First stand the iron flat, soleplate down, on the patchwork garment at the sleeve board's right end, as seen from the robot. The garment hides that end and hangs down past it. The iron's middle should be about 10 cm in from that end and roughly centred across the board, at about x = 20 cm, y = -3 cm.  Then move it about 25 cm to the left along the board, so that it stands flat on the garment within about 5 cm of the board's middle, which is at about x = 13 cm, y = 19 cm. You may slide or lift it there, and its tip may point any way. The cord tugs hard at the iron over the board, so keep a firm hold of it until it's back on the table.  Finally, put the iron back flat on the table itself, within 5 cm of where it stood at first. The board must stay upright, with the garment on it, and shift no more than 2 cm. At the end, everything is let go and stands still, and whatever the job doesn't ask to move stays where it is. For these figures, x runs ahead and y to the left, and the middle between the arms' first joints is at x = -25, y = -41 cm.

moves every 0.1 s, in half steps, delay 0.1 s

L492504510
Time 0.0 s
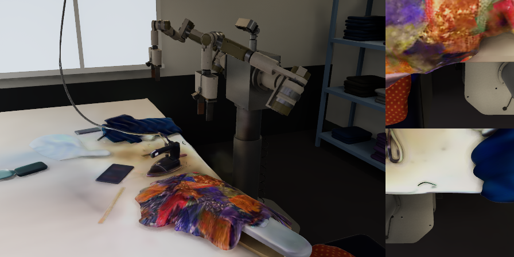C521 R447619777499600500466500594084 L514620600498600498466501594084

R501504496 L488508521
R501504496 L473518541
L461524556500498500500
L447532577501494498500
L435540592499492497500
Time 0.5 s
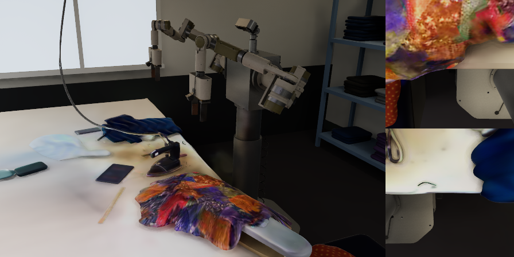C521 R447619777499600500466500594084 L506624609497600499463500593084

L429544598499490497500
L428544602501488498500
L429544604501486498500
L429546604501484498500
L430550602501484498500
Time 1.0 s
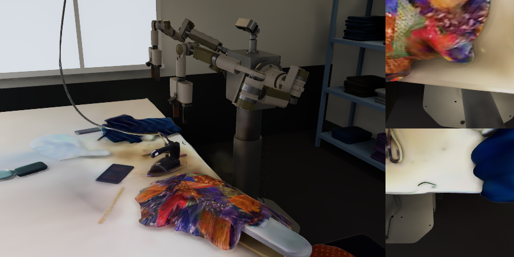C521 R447619777499600500466500594084 L486634634498600499451500587084

L433556599501484498500
L435564598501484498500
L438568597499484497500
L442576590499488497500
L447582583501492498500
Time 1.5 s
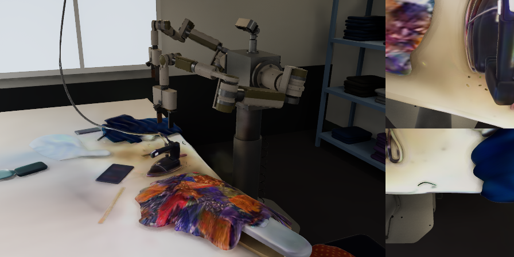C521 R447619777499600500466500594084 L467650658499600499436500577084

L461574567
L472566554501498498500
L483546534
L492532523
L496514511
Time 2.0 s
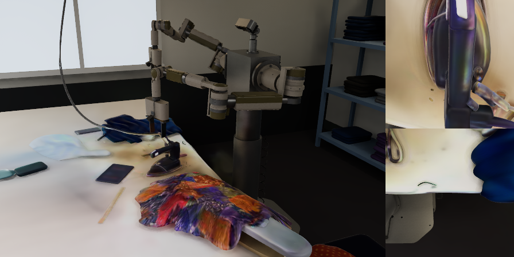C521 R447619777499600500466500594084 L458667671500600500433500574084

L502504507
L503500503
L503500503
L503500503
hold
L504510506
L509522512
L516542521500500500491
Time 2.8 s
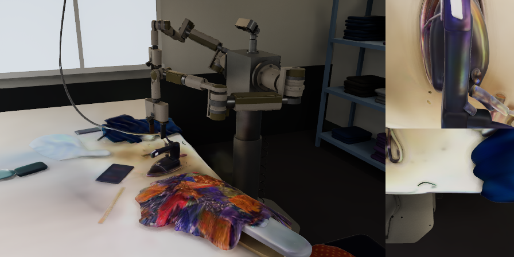C521 R447619777499600500466500594084 L458669673500600500433500575084

L522558529500500500491
L525580530500502500483
L523596530500502500485
L517588519501500498489
L509572510501500498493
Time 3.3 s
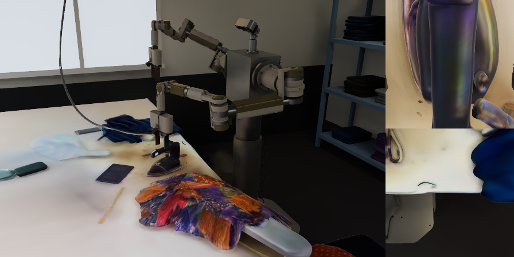C521 R447619777499600500466500594084 L463688679500600500434500575061

L503550503
L504534501
L500516500500500500460
L502504501500500500460
L500500500500500500463
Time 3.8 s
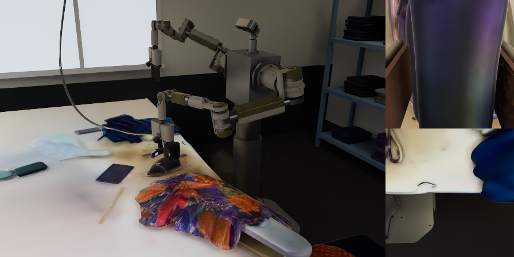C521 R447619777499600500466500594084 L464698680500600500434500575032

L500500500500500500473
L500500500500500500473
L500500500500500500473
L501488498
L501474498
L501452496
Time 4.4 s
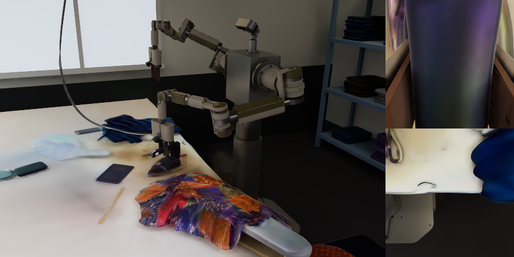C521 R447619777499600500466500594084 L464697680501600500434500575027

L500436494
L498444493
L498460495
L499480497
L499494497
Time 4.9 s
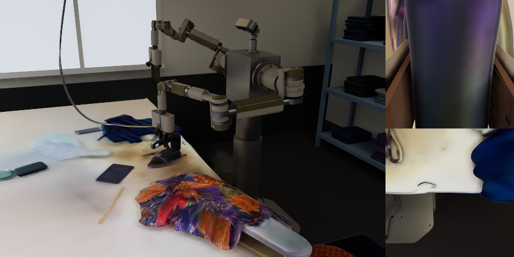C521 R447619777499600500466500594084 L465685679501600500434500575027

hold
hold
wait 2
R496500494 L503490491
R491502488 L509480480
R486502474498502499500 L520464456500498500490
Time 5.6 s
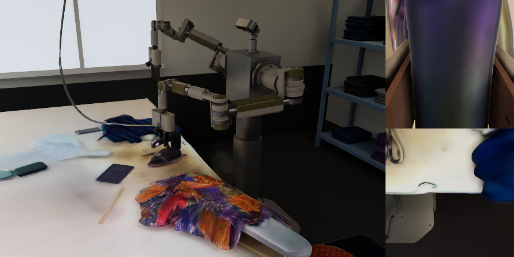C521 R446619776499600500466500594084 L465683678500600500434500575027

R479502463497504501500 L529450438500496500490
R471504451493512502500 L536442417499490502490
R464504440489518502500 L540440406499488502490
R459504430483526505500 L546448395500486500490
R455504424478534507500 L547454392500484500490
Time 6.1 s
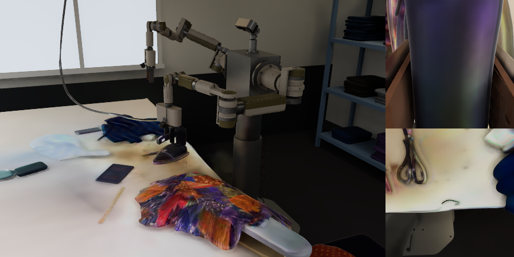C521 R440619765498600495474505596084 L473671662500600500429500571027

R453506424474540508500 L550466388500484500490
R452506421471544509500 L552476389500482500490
R453506424469546508500 L553486387500482500490
R455506424469546508500 L554494385500484500490
R453506424471544509500 L554498385500484500490
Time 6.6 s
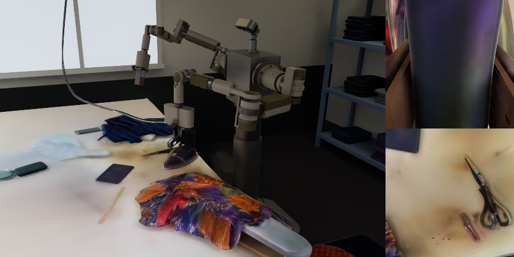C521 R425620742481594471515532593084 L488663632500600501418499557027

R453508424471542509500 L554500385500486500490
R453512424476536508500 L556500386500492500490
R454516426479532505500 L558500385500494500490
R456528427484522503500 L552510397
R457540431490514503500 L545520410
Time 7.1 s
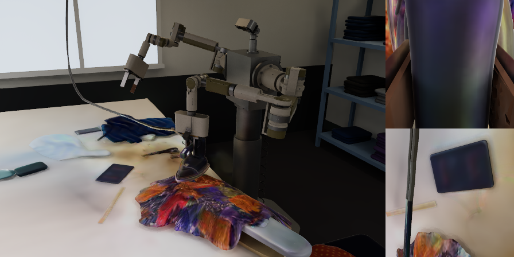C521 R412622722462583459542555572084 L501663604499600501413498550027

R461548444496508501500 L530530441
R466552452 L521536465
R474546465 L512530483
R482540472 L508522488
R487530483 L506516494
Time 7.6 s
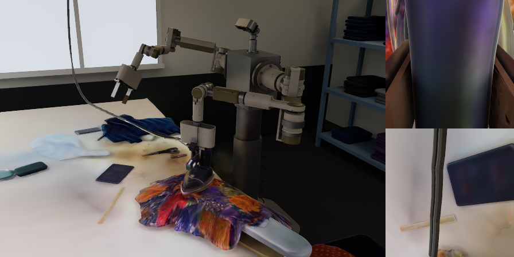C521 R402633709459581459545557568084 L506670594499600502413498549027

R493520491 L506514496
R497510497 L504508495
R499504497 L504502495
L504502495
L504502495
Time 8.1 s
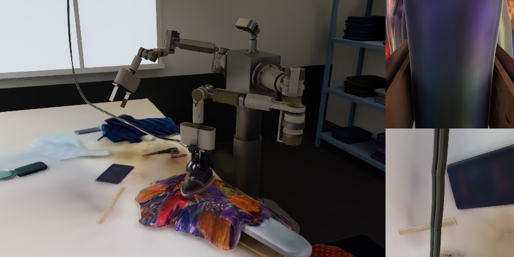C521 R401637707459582459546557568084 L506672593498600502413497549028

L506502496
L506502496
L504502495
L504500495
L506500496
L506502496
L504502495
L504500495
L504500495
R494508494 L504502495
R490518488500502500500 L506502496
R479536476497508497478 L503500497
R470552466494512494478 L504500495
R469560463496508494472 L506502496
R472560467499504497478 L506502496
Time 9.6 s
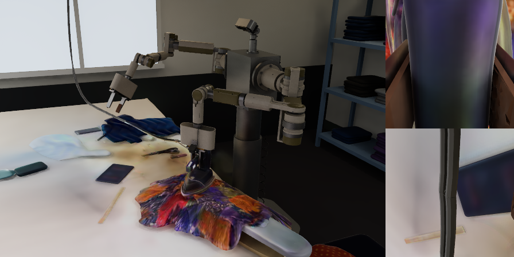C521 R395645702459581459550558564059 L506672593498600502413498549027

R481546476500502500488 L504502495
R489532483500500500494 L504500495
R494514492500500500460 L504500495
R499504497501500498460 L504502495
R500500500501500498479 L505502498
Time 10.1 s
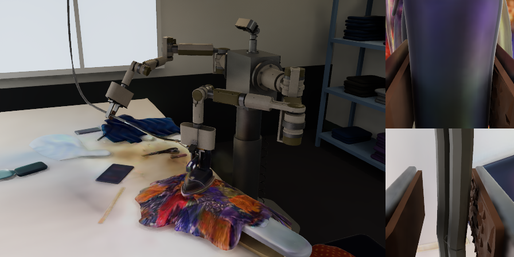C521 R391653697459581459551558563021 L506672593498600502413498549027

R500500500500500500492 L503502497
R500500500500500500492 L504500495
R499500502500500500492 L504500495
L504502495
L504502495
L505500498
L505500498
L504502495
L504502495
L504500495
L504500495
L503502497
L503502497
L504500495
L504500495
L506502496
R501496498 L506490494
R503492497 L507478492
R519490481 L516472478
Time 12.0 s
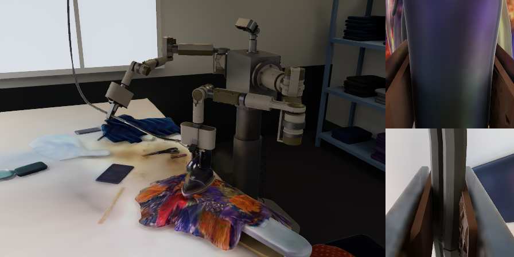C521 R391653697459582459552558563009 L507671593499600502413498549027

R535488468 L526470463
R558490444 L546482438
R575494427 L555494424498502499490
R581496423 L562498416
R580496425 L562500416500502500490
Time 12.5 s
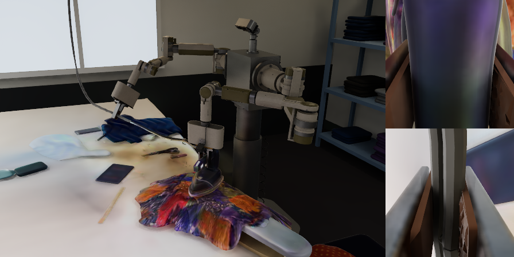C521 R402650686458581460552558563009 L515666581499600501414499551027

R578496424 L562500416
R576498423 L562500416499502497490
R576498425 L560500415
R576496425 L562500416
R573498426 L561504420500502500490
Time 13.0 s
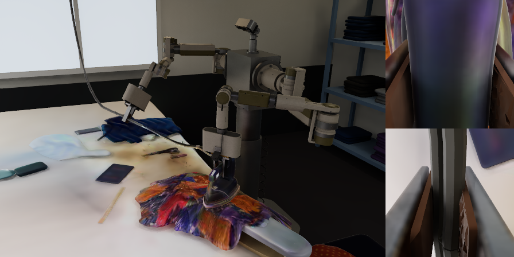C521 R419649669457581461553558562009 L530666561499600501415499553027

R570500429 L557508423
R556504446 L544516441
R545508459 L536524458
R531508473 L526522475
R524508481 L519518483
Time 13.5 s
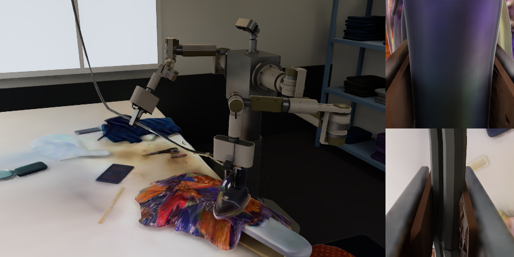C521 R429650658457581461552558562009 L538670548499600502415498553027

R517508487 L511514487
R516506491 L508512490
R513504492 L509508493
R513502492 L507504492
R513502492 L508502490
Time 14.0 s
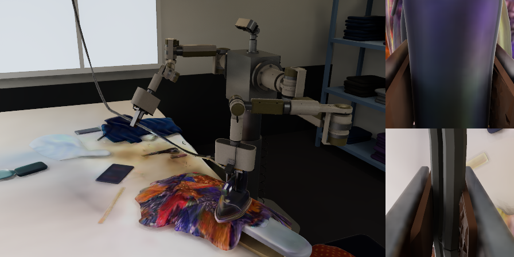C521 R429651657456581461552558562009 L539672547498600502415498553028

R512502491 L509502493
R511502493 L509502493
R513502494 L507502492
R513502494 L507502492
R511502493 L507502492
R512502491 L507502492
R513502492 L509502493
R513502494 L509502493
R511500493 L507502492
R511502493 L507502492
R513502494 L507502492
R513502492 L509502493
R512502491 L507502492
R512502491 L507502492
R513502494 L509502493
R513500494 L507502492
R513500494 L507502492
R511502493 L507502492
R511502493 L507502492
R513502494 L509502493
R513502492 L509502493
R512502491 L507502492
R510496495 L506488494
R510492497 L506472496
R494490511 L492462512
R480488525 L479460529
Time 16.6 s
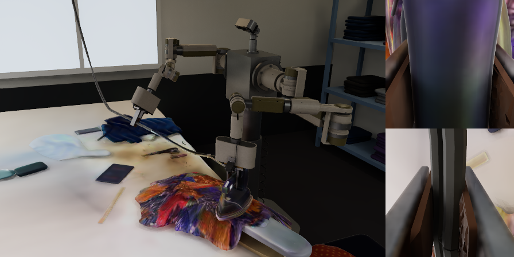C521 R429649657457581461552558562009 L539669548499600502415498553027

R459494549 L459476555
R442502568 L443492575
R428506583 L433498593
R424506588 L429500598
R417506589 L428500602
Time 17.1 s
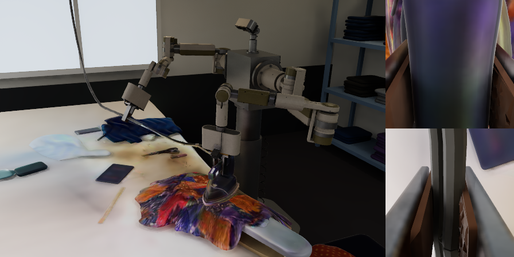C521 R415649674457581460552558563009 L526664566499600501415498552027

R414506592 L430500602
R406506598 L431500605
R400506602 L432500607
R407506599498502499540 L436500609498506499490
R418506592498502499540 L438500609498508499490
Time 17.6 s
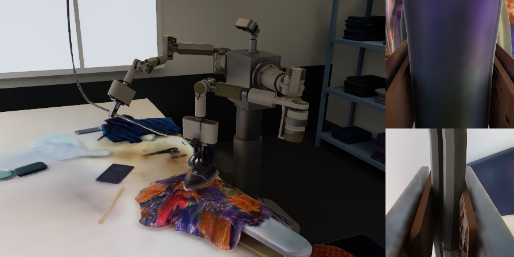C521 R392650698459581459551558564017 L507664594499600501414498552027

R436494585500502500540 L441500613499512497490
R450480580500502500536 L444500614501514498490
R476458572500500500524 L446502617500516500490
R493440572500500500506 L446502615498518499490
R509426563 L446504617498520499490
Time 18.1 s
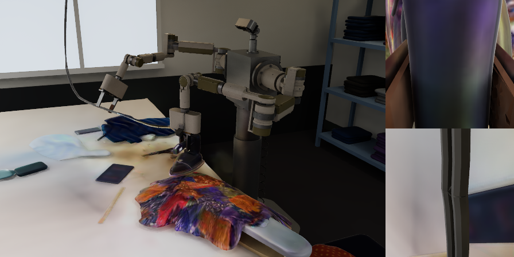C521 R381647716460581459551558563084 L493664620499600501418499558027

R518422557 L446506617500520500490
R524428545 L448516615500518500490
R526434535 L448524615500518500490
R520454522 L449538613500516500490
R512468515 L450546612501512498490
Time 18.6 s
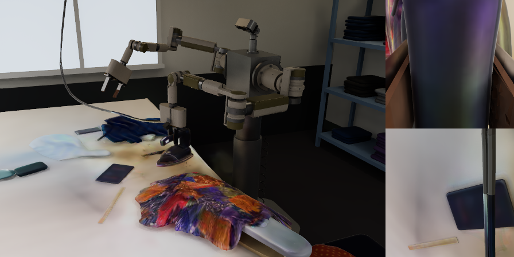C521 R387628730459581458551558564084 L477669652499600500429499570027

R506484508 L453556607501510498490
R501494503 L453560607500508500490
L465570587
L473576569
L487568542
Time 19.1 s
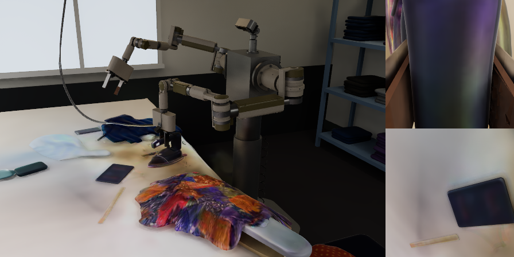C521 R388625731459581458551558564084 L465684676500600500433500575027

L494556521
L499538508
L501524503
L500516500
L502514501
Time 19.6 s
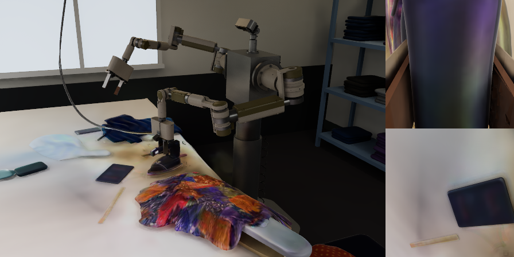C521 R388625731459581458551558564084 L464695680500600500433500574028

L502512501
L500512500
L500506500
hold
hold
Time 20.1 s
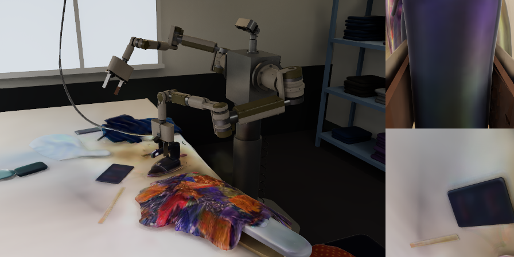C521 R388625731459581458551558564084 L464698680500600500433500575028

hold
L499502502500500500522
L499502502500500500523
L502500501500500500514
hold
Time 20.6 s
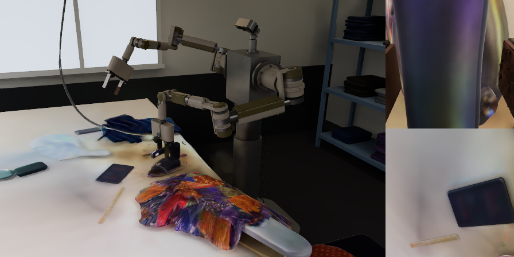C521 R388625731459581458551558564084 L464698680500600500434500575049

hold
hold
L500488500500500500534
L500478500500500500534
L498454499500500500515
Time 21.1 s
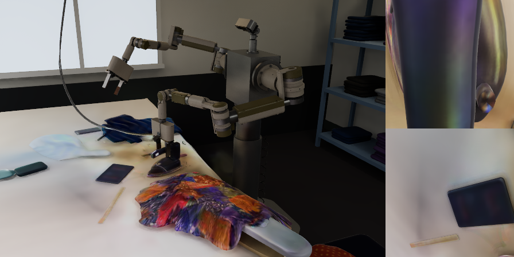C521 R388625731459581458551558564084 L464696681500600500434500575076

L500436500
L498416499
L498402499
L496410499
L496424499
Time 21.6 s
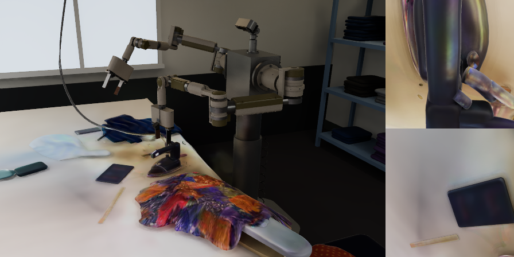C521 R388625731459581458551558564084 L464677681500600500434500575083

L498448499
L498464499
L500484500
L500494500
hold
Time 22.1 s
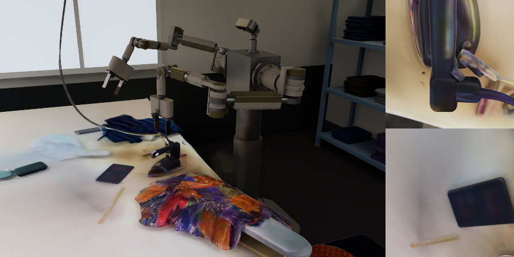C521 R388625731459581458551558564084 L463666681500600500434499575083

hold
hold
hold
hold
hold
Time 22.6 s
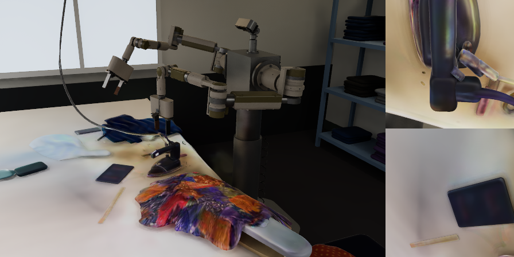C521 R388625731459581458551558564084 L463666681500600500434500575083

hold
hold
hold
hold
hold
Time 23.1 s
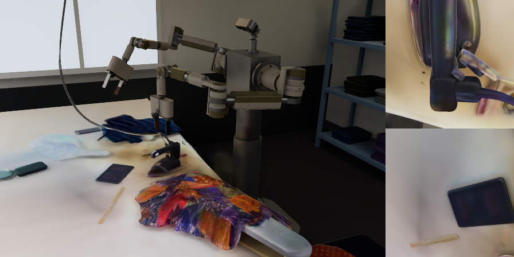C521 R388625731459581458551558564084 L463666681500600500434500575083

hold
hold
hold
hold
hold
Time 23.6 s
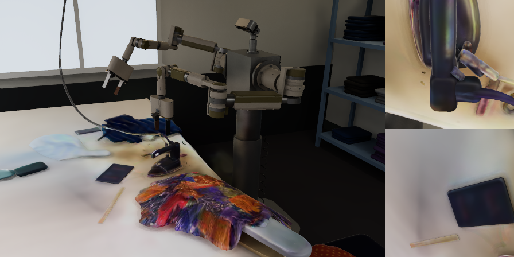C521 R388625731459581458551558564084 L463666681500600500434500575083

done
